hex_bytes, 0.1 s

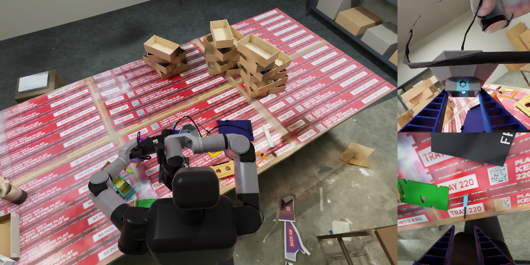R -140 1081 388, -9 98 -16, 97 13 21, 34. L -97 975 621, 93 -37 5, 26 55 -79, 48. Camera 1220, -2 83 55, 100 3 0

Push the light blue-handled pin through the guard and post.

8057EC89D7C37F8825AC7800800800800800800F41
